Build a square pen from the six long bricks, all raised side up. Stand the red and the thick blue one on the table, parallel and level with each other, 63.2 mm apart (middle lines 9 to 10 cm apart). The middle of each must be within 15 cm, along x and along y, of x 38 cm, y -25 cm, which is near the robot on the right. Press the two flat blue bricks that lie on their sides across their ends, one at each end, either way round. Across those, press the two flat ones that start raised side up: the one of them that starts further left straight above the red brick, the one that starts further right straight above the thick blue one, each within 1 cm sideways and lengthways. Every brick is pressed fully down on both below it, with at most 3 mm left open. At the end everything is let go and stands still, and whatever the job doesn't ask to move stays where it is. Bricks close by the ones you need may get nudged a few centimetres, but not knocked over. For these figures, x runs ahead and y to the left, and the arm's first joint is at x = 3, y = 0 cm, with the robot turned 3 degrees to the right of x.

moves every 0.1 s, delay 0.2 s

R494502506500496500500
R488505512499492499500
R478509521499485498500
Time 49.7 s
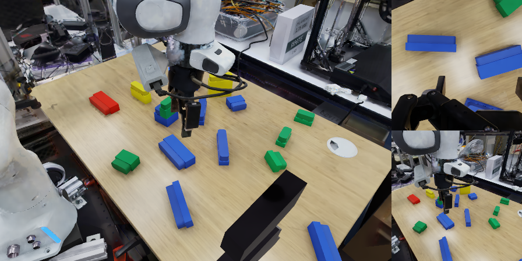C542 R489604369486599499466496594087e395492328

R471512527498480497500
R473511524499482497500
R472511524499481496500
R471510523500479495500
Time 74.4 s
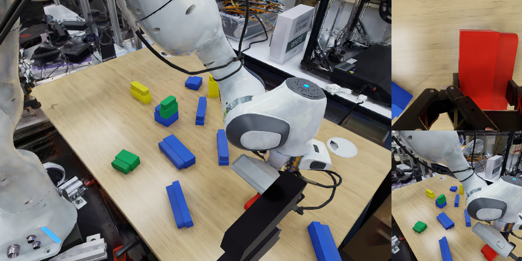C542 R547650345500600497438502578055e456510345

R503507504
R503506504
R503506504
R503506504
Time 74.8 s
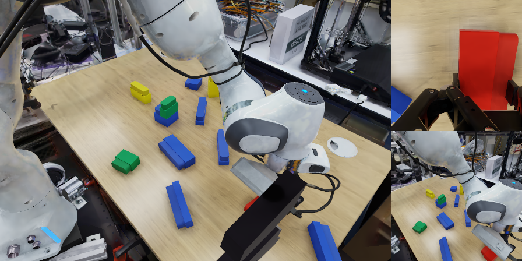C542 R547652344500600497438502579055e457511346

R503505505
R503505505
R503503505
R503502505503500501490
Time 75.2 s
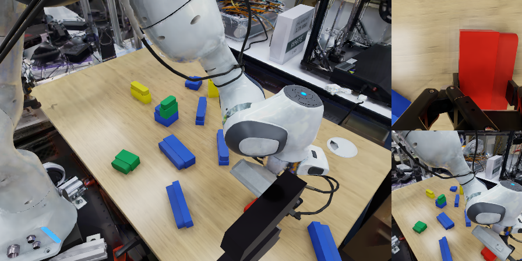C542 R547653344500600497438502579055e458512346

R503501505503500501490
R503502505503500501490
R502501504
R500501502
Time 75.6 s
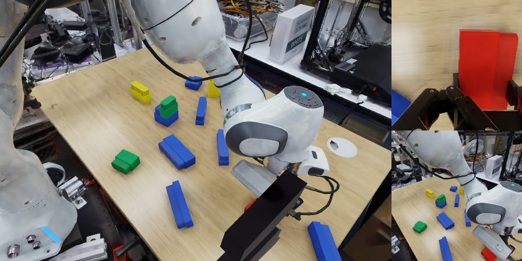C542 R548654345500600498439502579055e458512346

hold
R498501501
R497501501
R497501500
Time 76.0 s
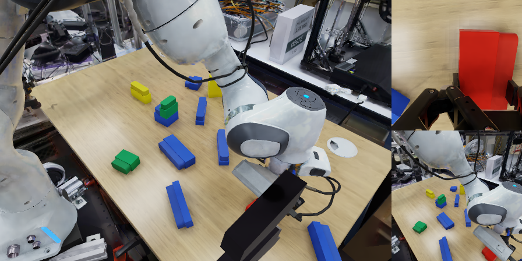C542 R548654345501600500439500579055e459512345

R498501500
R498500500
R498500500
hold
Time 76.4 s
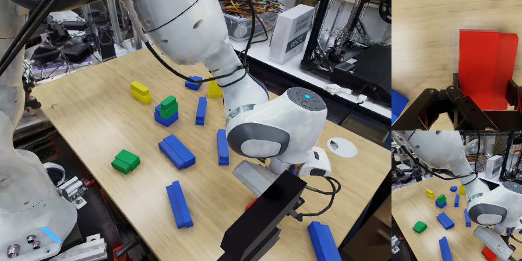C542 R548654345500600500438500579055e459512345

hold
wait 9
R499500500500500500520
R499500500500500500520
R499500500500500500520
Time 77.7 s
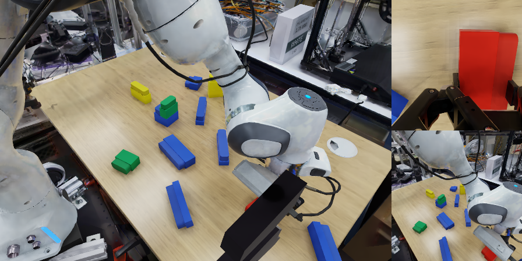C542 R548654345499600500438500579055e459512345

R500500500500500499513
R502499500
R502498500
R502498500
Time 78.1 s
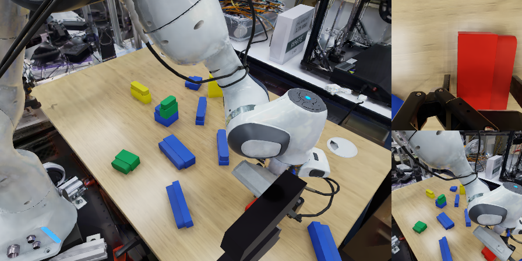C542 R547654345498600500438499579075e459513345

R502498500
R502498500
R502498500
R502498500
R501498500
R500492500
R499485500
R498474501498500499500
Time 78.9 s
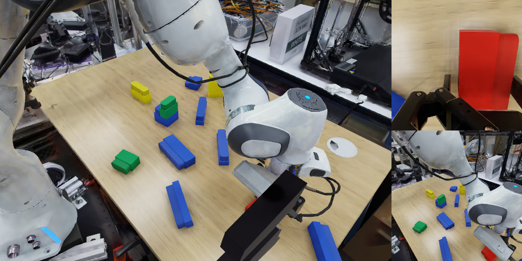C542 R548654345500600500438500579074e459512345

R496465501497500498500
R493466501491500495500
R489471502486501492500
R488483503485502491512
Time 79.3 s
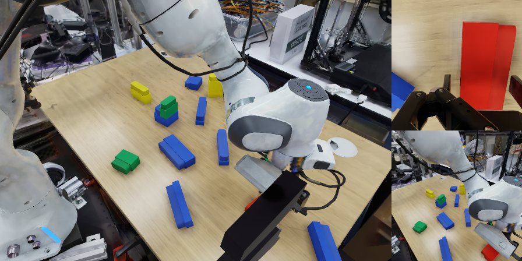C542 R550648346503600499437503578074e456510345

R489493504486502491512
R492502501491502494510
R495506496495502496500
R498505494497502498500
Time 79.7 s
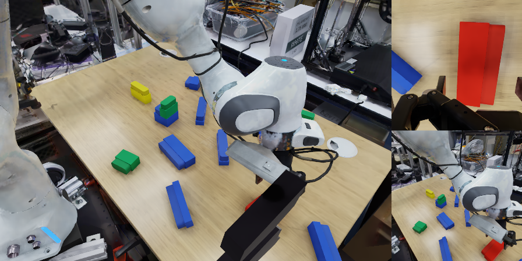C542 R548643348511598486438518576087e450506349

R500503492497502498500
R501501494498502499500
R501501496498502499500
R501501497498502499500
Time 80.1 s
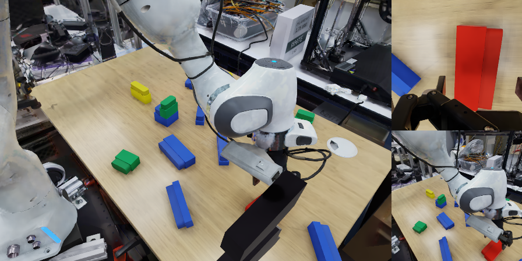C542 R547644347513598484438521576087e449506350

R501501497498502499500
R501501498
hold
hold
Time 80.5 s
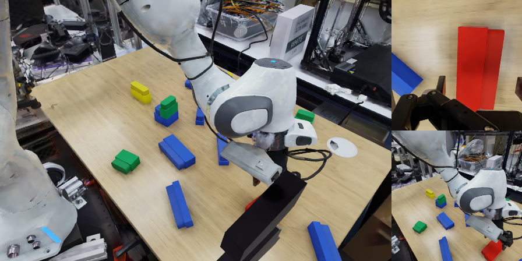C542 R547644347513598483439522576087e449506350

hold
R501502499
hold
hold
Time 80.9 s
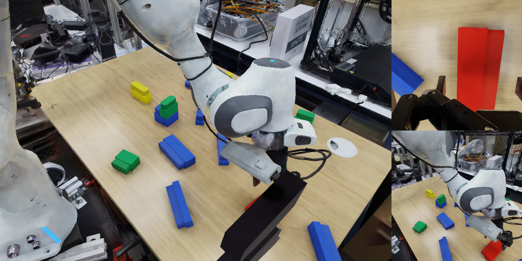C542 R547644347514597482440522577087e449506350

hold
hold
R502504500
R502509499
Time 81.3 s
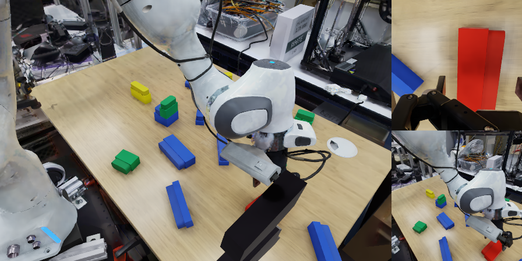C542 R547644346514597482440522577087e449506350

R502509499
R503511498
R503510498
R504510497
R505510497
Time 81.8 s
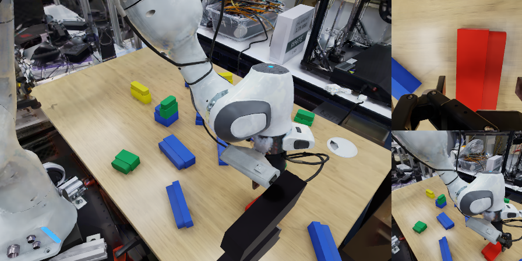C542 R547647346514597482439523576087e451508351

R505509497
R506508497
R506507498
R506505498501501500484
